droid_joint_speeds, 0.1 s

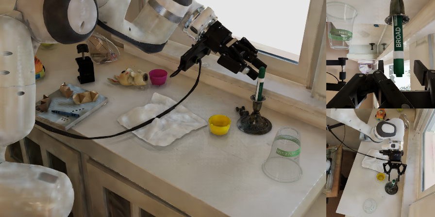R joints 14 23 -26 -96 -57 107 112, 611 -308 167, -14 -88 -46, 99 -16 -1, 50. Camera -409 -484 696, 77 33 -54, 40 -92 0

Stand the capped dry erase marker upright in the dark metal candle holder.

[0.13, -0.04, 0.03, 0.11, 0.05, -0.21, -0.06, 0.43]
